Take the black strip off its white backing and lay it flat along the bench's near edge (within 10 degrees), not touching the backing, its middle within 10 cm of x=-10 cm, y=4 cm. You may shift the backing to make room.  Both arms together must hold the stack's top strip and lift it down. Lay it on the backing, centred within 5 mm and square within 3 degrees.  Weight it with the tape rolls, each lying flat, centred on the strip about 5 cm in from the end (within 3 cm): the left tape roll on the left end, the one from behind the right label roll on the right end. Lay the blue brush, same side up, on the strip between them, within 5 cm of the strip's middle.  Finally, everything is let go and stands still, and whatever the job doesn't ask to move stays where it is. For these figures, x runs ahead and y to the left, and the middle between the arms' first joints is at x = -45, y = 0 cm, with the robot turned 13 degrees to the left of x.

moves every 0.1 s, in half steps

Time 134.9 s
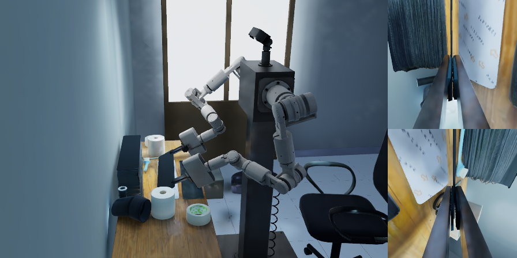C519 R468714742414549511450413497001e511653792 L475713653414549514550587504001e596686598

hold
R500508500 L500506500
R498514500 L500512500
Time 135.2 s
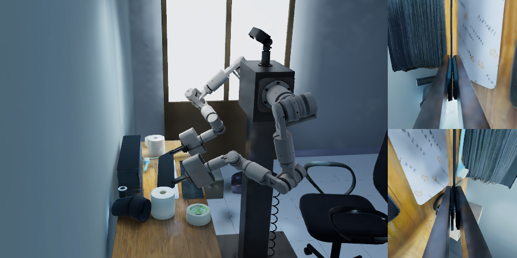C519 R467715742414549511450413497001e511653792 L475714653414549514550587504001e596686598

R496516500 L500514500
R496516502 L500514500500498500500
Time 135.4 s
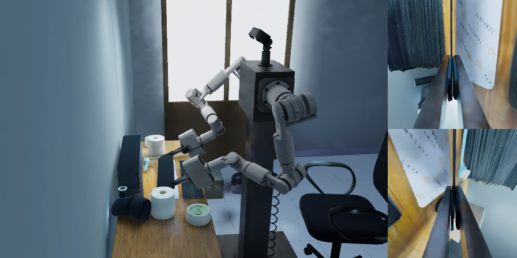C519 R467717741414550510450414496001e512654792 L475716652414549514550587504001e596686598

R500510502 L500508500
hold
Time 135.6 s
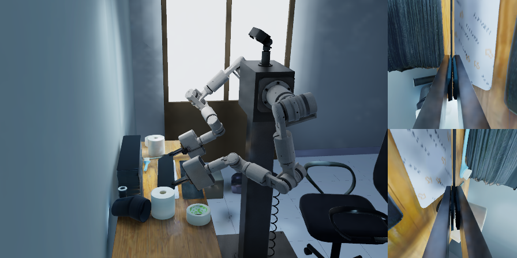C519 R467717742414550511450414496001e512654792 L475716653414549514550587504001e596686598

hold
hold
R500502500 L500502502
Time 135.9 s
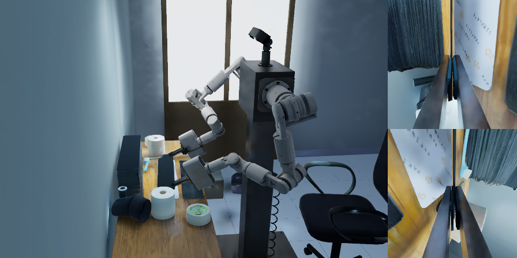C519 R467718742414549511450414496001e512654792 L475716653414549514550587504001e597686598

R500506502 L502504504
R500504502500498500540 L502502502500500500540
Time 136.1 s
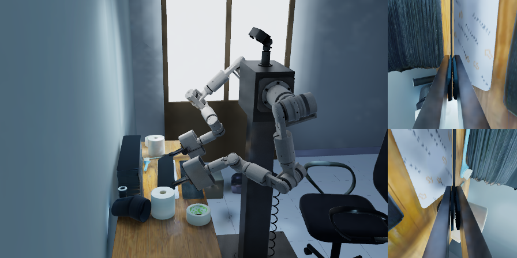C519 R467718742414549511450414496006e512654792 L475717653414549513550587504005e597686598

R500500500500498500540 L500502500498500500540
R500500500500500500540 L500502500500500500540
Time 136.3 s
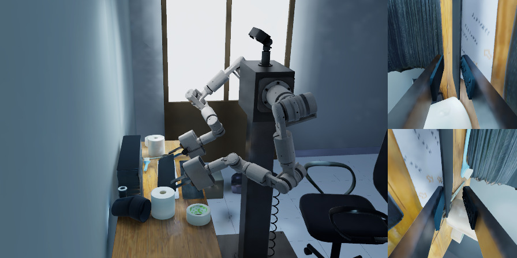C519 R467718742414549511450414496031e512654792 L475717653414549513550587504029e597686599

R500500500500500500540 L500500500500500500540
R500500500500500500531 L500500500500500500533
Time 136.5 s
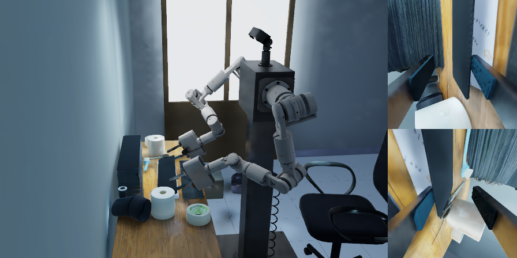C519 R467718742414549511450414496057e512654792 L475717653414549514550587504054e597686599

R500500500500500500517 L500500500500500500520
L500500500500500500507
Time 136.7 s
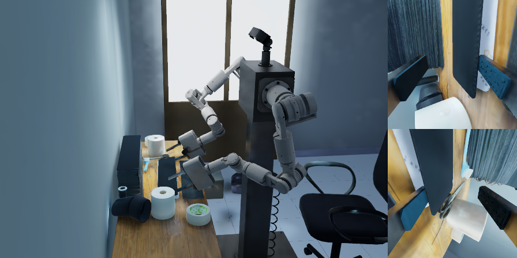C519 R467718742414549511450414496068e512654792 L475717653414549514550587504067e597686599

hold
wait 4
R506506501500500496500 L502506500500500498500
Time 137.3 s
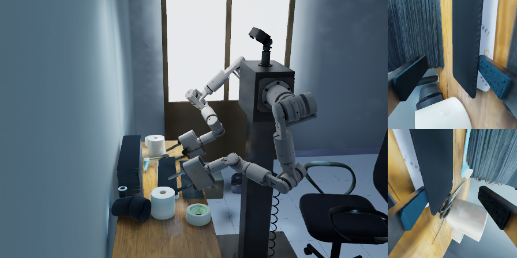C519 R467718742414550511450414496068e512654792 L475717653414549514550586504067e597686599

R510508501501500492500 L504510500501500494500
R520500502 L512506501
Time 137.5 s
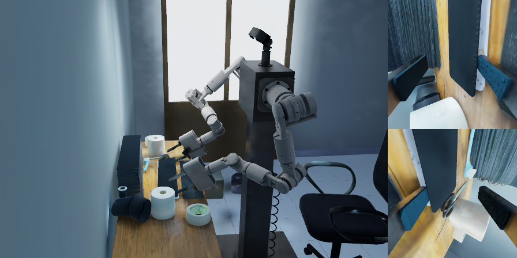C519 R469719742415552511447415496068e512654792 L476719653415551513552585504067e597686599

R528494501 L518500502
R524480501 L518484502
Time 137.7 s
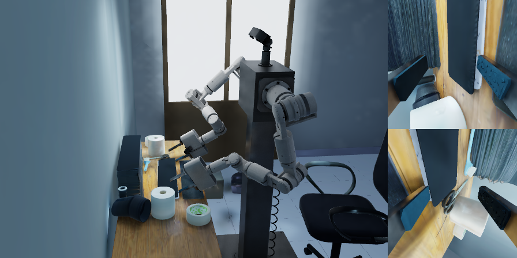C519 R471718743415552511447415496068e512654792 L478718653415551514552585504067e598686599

R518468502 L516468502
R512482501 L510480501
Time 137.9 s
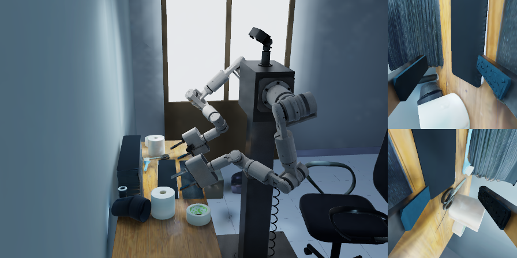C519 R473715743416552511447415496068e512654792 L479714653415551513552585504067e599686599

R502494500 L504496498
hold
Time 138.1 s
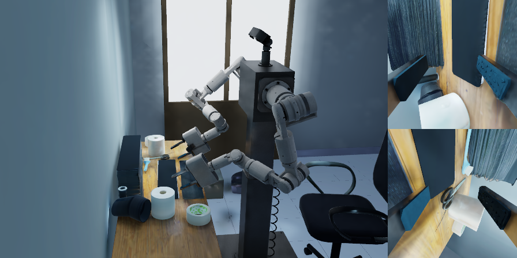C519 R473715743416552511447415496068e512654792 L480714653415551514552585504067e599686599

hold
hold
R492484499492506499476 L494498501503492492477
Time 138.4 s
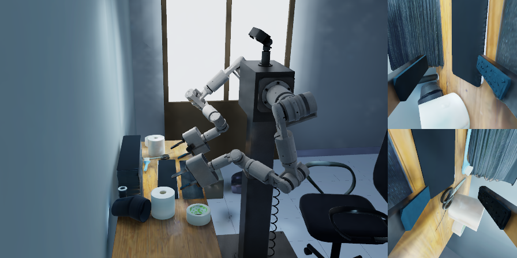C519 R473714743416553511447416497063e512654792 L480715653416553512553584505063e599686601

R484466500484514496476 L487494505505484486477
R469438505473524491486 L475484509513470475486
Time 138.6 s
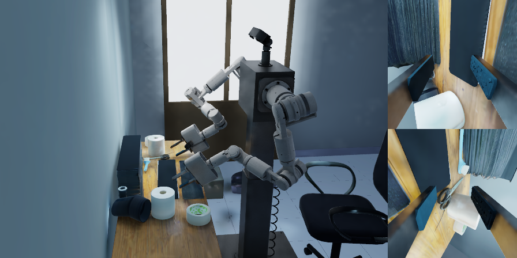C519 R472711742417554512446416503048e511652793 L479714653418556510557582509050e598686605

R457414510461534486500 L465478510520458464495
R446424535459538486500e467440549 L460474514522452460500e348460570
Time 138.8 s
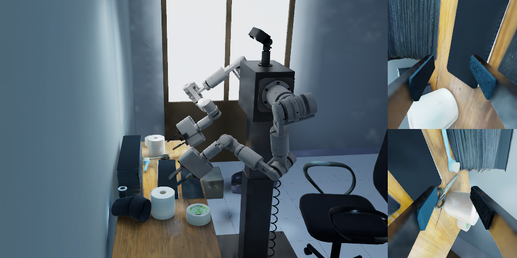C519 R466700744423562514443423528046e507646797 L475712655428570499566569530048e585681620

R441444560459538486500e474438574 L458470516523448458500e282446503
R437466586463536488500 L470470499518454462500
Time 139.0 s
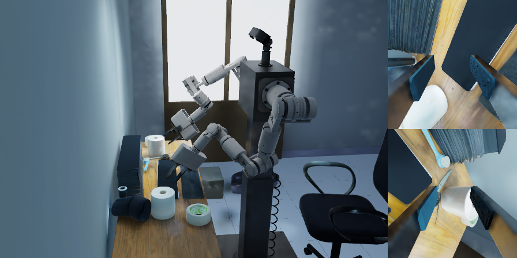C519 R459695752428568515444431547045e505640806 L471710656441580493568555548048e564675620

R433482604465534488500 L485472488518456464500
R434488610465534488500 L526482465516460467500e416456479
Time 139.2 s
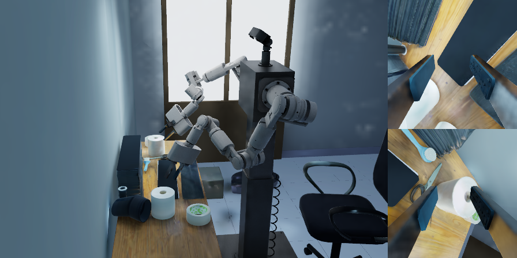C519 R454695760433572514447439558045e506637816 L472709656452587491567543560047e552669619

R436490610465534488500 L563492438513468471500
R437490606465532488500e536444600 L586502427513468471500
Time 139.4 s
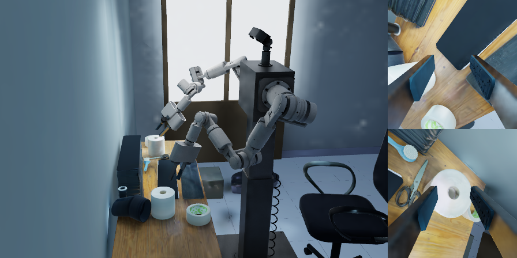C519 R446693774439578511454453575045e511631830 L479707647465593489561532573047e549669617

R436490610465534488500e539444589 L595504422515468473500e512520459
R449504599469530491500 L595506422515470475500e508522445
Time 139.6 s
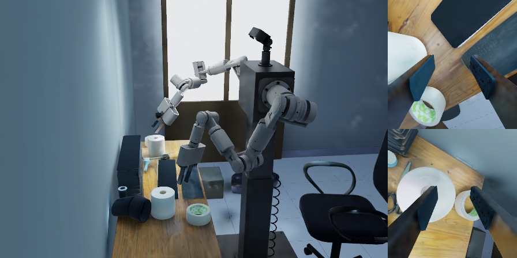C519 R439692785443582508462465586045e515626839 L490707638475596491554521582047e551671613

R461516598473526491500 L591504419513470475500
R474534592477522492500 L577508418511472475500
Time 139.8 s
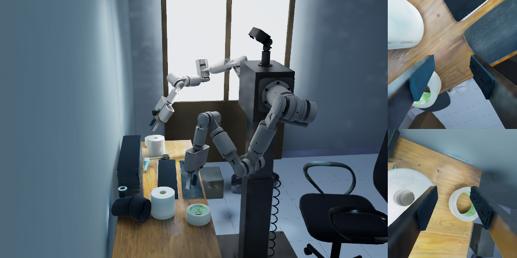C519 R436694793446584506468473591045e518624844 L497707631483598493548515586047e553673610

R485548587479520494500 L563512414510476479500e525518474
R493552586481518492500 L543514416508480485500e538510536
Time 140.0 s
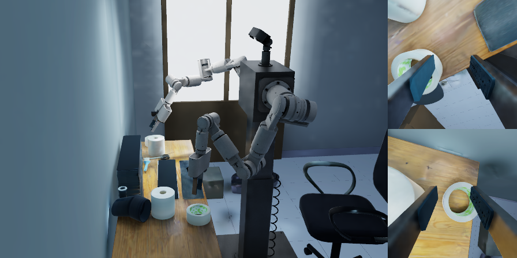C519 R434700804449586502475483595045e524624849 L505709620493600496540506591047e557675610

R491552586481518492500 L529518417507482487500
R492550580481518494500 L522514444507484489500
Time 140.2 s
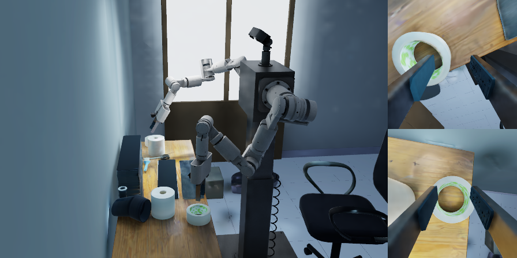C519 R433705813451587499481491598045e527625851 L509711612499600499535502594047e560675616

R492548574483518494500 L512508465505490494500
R494536554486512495500 L506504483
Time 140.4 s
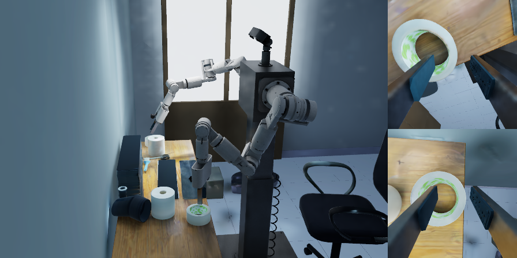C519 R432709819453588497486496599045e529625853 L510712609501600500533500595047e561674616

R496522534490508497500
R498510516496504500500
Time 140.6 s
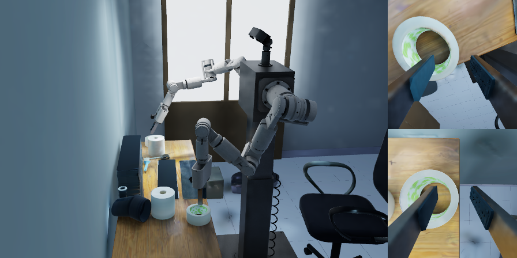C519 R431712823454589495489500599045e530626853 L510712608501600500532500595047e561674616

hold
hold
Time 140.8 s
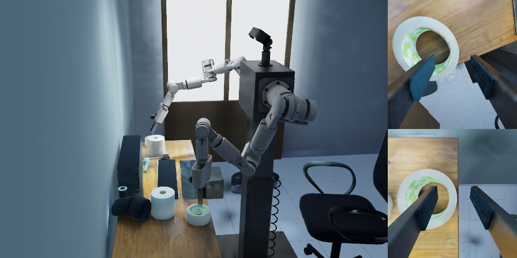C519 R431712824454589495490500599045e530626853 L510712608501600500532500595047e561674616

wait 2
R500512500 L500510502
R500522498 L500522502
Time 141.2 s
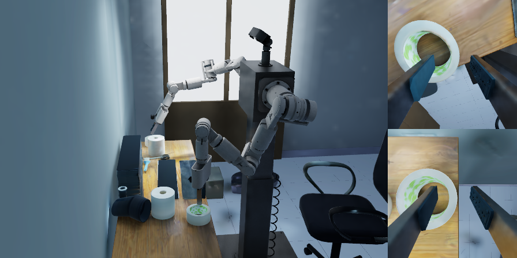C519 R431713824453588495489500599045e530626853 L509712608500600500531500595047e561674616

R502538498 L498536504
R502550498 L499550506e523522458
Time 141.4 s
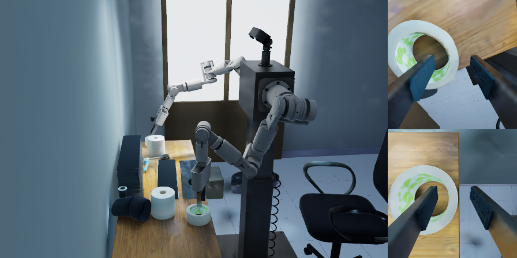C519 R431718824453588495489500599045e530629852 L509718609499600500531500595047e563676614

R502542498 L500542504e516522447
R500530498 L500530500
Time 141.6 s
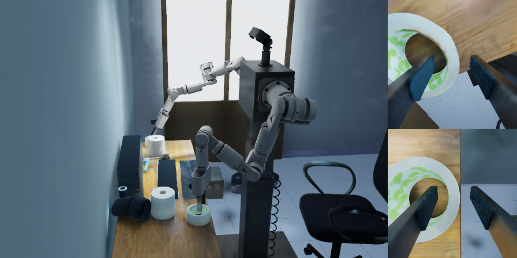C519 R432722823453588495489500599045e530631851 L509722609500600500531500595047e565678610

R500516500500500500460 L500516500498502500460
R500504500500500500460 L500504500500500500460
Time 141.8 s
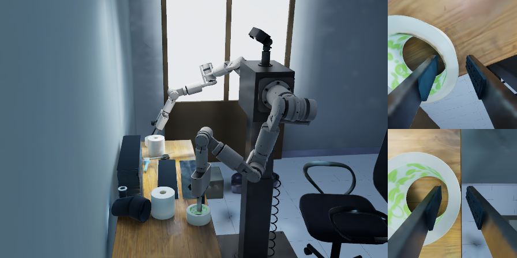C519 R432723823454588495489500599027e530631851 L509723610500600500532500595030e566679609

R500500500500500500466 L500500500500500500464
R500500500500500500480 L500500500500500500477
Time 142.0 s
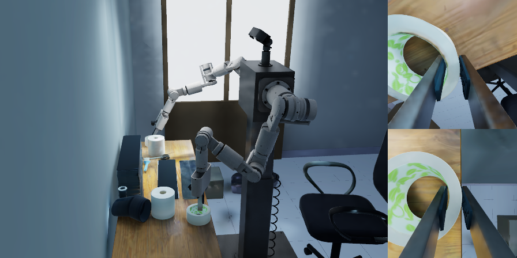C519 R432723823454588495489500599017e530631851 L509723609500600500532500595017e566679609

R500500500500500500484 L500500500500500500484
R500500500500500500484 L500500500500500500484
R500500500500500500484 L500500500500500500484
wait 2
R500486500 L500486500
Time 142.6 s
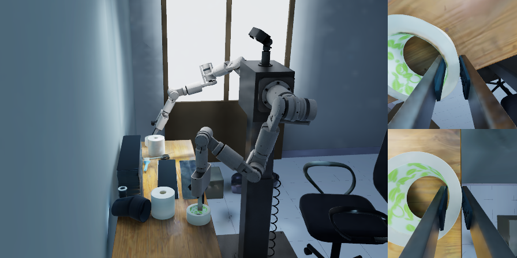C519 R432723823454589495489500599017e530631851 L509723609500600500532500595017e566678609

R500472500 L500472500
R500468500 L500468500e477496471
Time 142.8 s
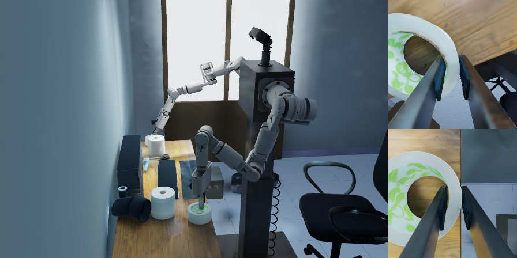C519 R433721823454589495489499599017e530630851 L510720610501600500531500595017e564678609

R498466500 L500468502e476496465
R500482500 L500482500
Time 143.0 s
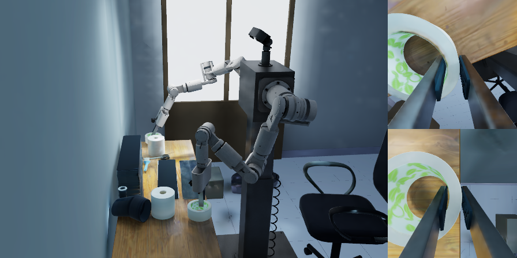C519 R432719823454589495489499599017e530629852 L510718609501600499531500595017e562678605

R500494500 L498494500
hold
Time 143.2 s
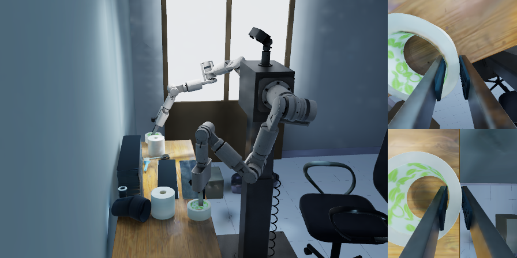C519 R432718823454589495489499599017e530628852 L510717610501600500532500595017e562678605

hold
R517500494 L494500515
R535500488 L488500533
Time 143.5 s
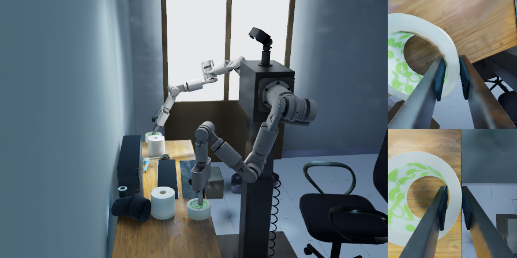C519 R433717823454588495489500599017e531628853 L510717611501600500532500595017e561678606

R571500479 L475500564
R602500471 L464500591e466480517
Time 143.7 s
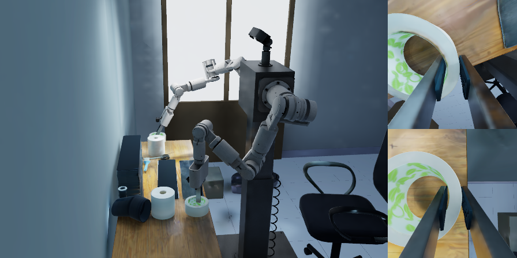C519 R443717819453588495490500599017e536625857 L506717620501600500531500595017e559675610

R611500461 L459498600e455474511
R612502453 L457500602
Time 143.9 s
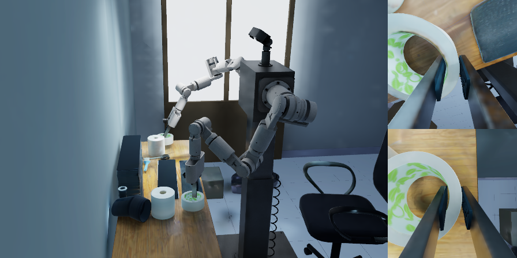C519 R455717814454588495490501600017e541622860 L502717631501600500531500595017e554673612

R596500434 L446500597
R582500412 L434498592e428446513
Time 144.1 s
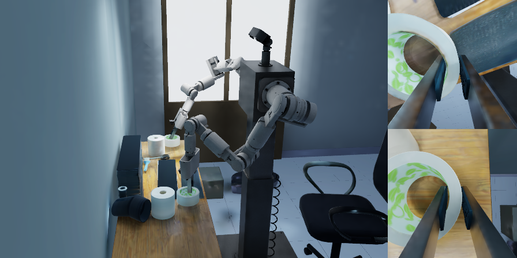C519 R465717807454588496490500600017e542622861 L495717642501600500531500595016e548668616

R557500399 L423498584e410432491
R538500385 L413500577
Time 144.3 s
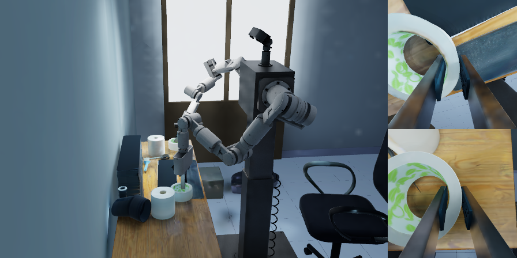C519 R472718795455589496491500600017e536624857 L487718650501600500531500595016e539660615

R509498378 L420500570
R487498372 L431504563
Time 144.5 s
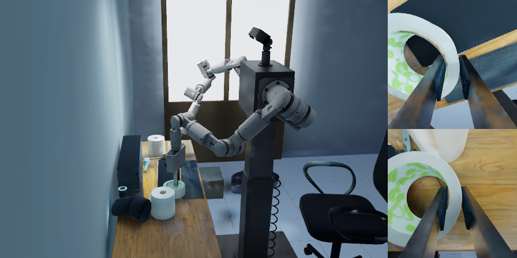C519 R472717782454589496490500599017e525626849 L479718658501600500532500595016e530650616

R467498376 L451512541
R455500379e423536393 L473520523
